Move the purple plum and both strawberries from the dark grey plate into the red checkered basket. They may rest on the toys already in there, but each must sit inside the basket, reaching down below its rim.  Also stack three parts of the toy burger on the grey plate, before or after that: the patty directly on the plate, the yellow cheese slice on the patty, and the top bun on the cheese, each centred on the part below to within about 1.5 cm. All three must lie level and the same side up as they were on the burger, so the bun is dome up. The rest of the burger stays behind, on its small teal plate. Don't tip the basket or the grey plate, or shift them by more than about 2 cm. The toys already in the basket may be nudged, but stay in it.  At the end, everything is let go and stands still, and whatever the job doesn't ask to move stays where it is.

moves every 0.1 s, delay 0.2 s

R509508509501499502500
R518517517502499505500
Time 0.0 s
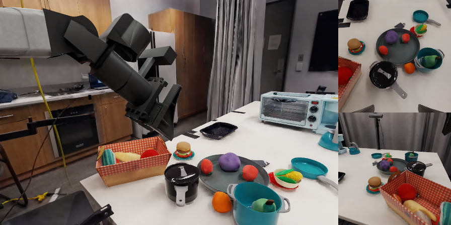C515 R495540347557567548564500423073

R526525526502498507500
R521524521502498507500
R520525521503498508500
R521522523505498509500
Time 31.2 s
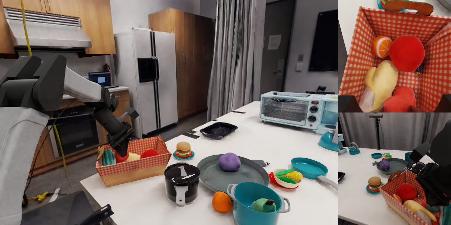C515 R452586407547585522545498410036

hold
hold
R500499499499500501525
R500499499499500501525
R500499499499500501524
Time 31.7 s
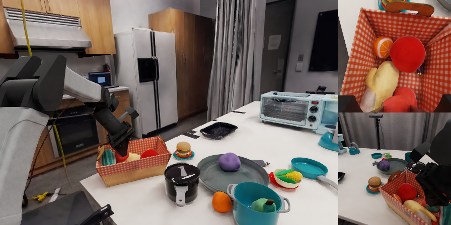C515 R452586408548585522544499410037

R500499499499500501505
hold
hold
hold
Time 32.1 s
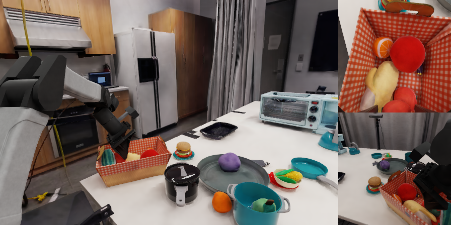C515 R452586408548585522544498410061

hold
hold
hold
R494478497
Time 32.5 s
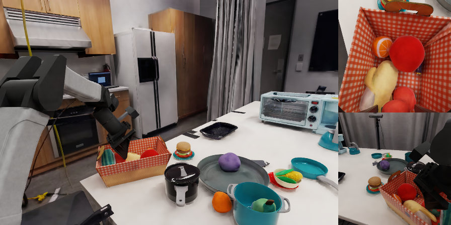C515 R452586407548585521544498410061

R490457494
R510447489
R529445482502499499500
R541457477502499498500
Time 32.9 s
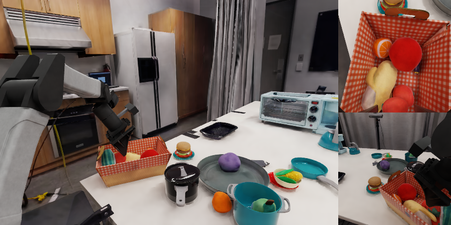C515 R452579408547586521544498410061

R550464476502498496500
R550471480503497495500
R530481487502495496500
R527485492504494495500
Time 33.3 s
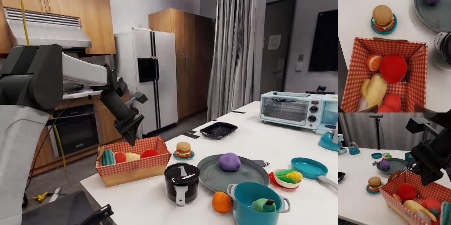C515 R464570403549585521542498409061

R532486494505494494500
R540483493507494493500
R535481496507496493500
R538480497508495492500
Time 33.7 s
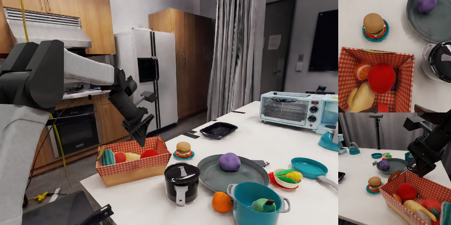C515 R475570398550584521544496410061

R537481499509494491500
R542483497509494491500
R534483498508495492500
R538483499508495491500
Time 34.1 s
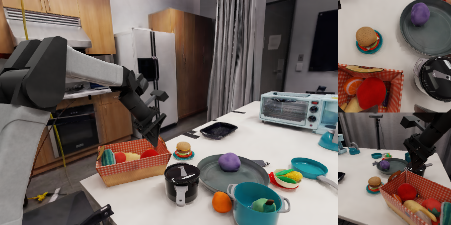C515 R484569397553581524545497411061

R538484500508494490500
R543485499509494489500
R535484498508495490500
R537485499508495490500
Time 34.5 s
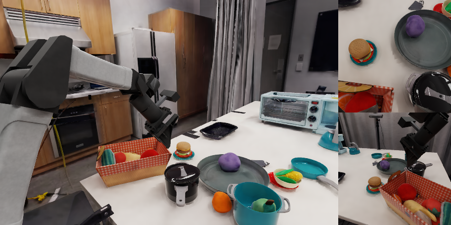C515 R496570395556578527547498412061

R539485501508495489500
R544487501508494489500
R536490500506496491500
R537497500505496491500
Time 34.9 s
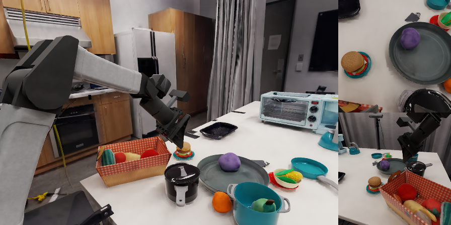C515 R507569394560573532548499412061

R538504502504495491500
R543510503504494491500
R535510501502496493500
R536510502502496493500
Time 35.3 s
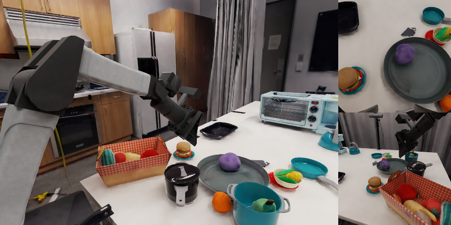C515 R518568394564567537549501413061

R538507506503496492500
R542506510505495491500
R537500508505496492500
R533499507504497492500
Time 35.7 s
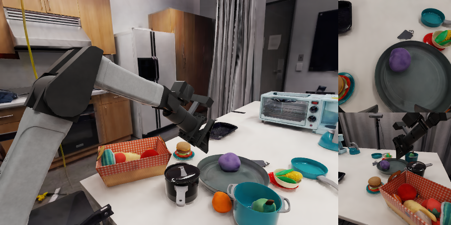C515 R529576394565565539551500414061

R528497510504497493500
R525497512504497493500
R522499510503497494500
R520500506502498495500
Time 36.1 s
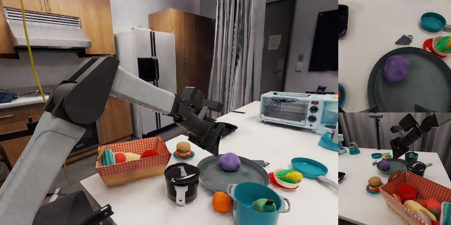C515 R537579396567562541552501414061

R519499504501499495500
R518497503502499495500
R517497503502499495500
R516497503502499495500
